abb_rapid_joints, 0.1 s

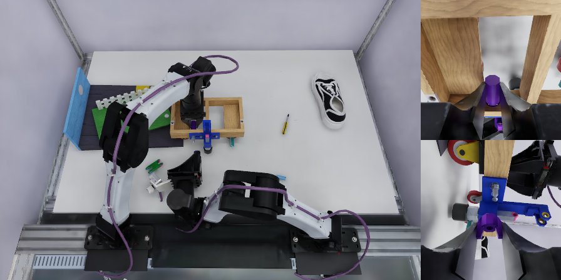R joints 80 138 66 64 77 -85, 242 80 68, 100 5 -3, 3 6 100, 31. L joints -31 122 105 -62 -6 -31, 366 92 82, 21 1 -98, 1 -100 0, 18. Camera -181 12 955, 48 2 -88, 1 -100 -2
T_ROB_R: MoveAbsJ [80.1,138.3,65.8,63.8,77.5,-84.7], vmax, fine, tool0;
T_ROB_R: g_MoveTo 31.3;
T_ROB_L: MoveAbsJ [-31.3,122.4,104.8,-61.5,-6.0,-31.3], vmax, fine, tool0;
T_ROB_L: g_MoveTo 17.5;

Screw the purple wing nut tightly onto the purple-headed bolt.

T_ROB_R: MoveAbsJ [79.3,141.9,70.0,72.5,77.4,-90.7], vmax, fine, tool0;
T_ROB_R: g_MoveTo 20.2;
T_ROB_L: g_MoveTo 2.7;
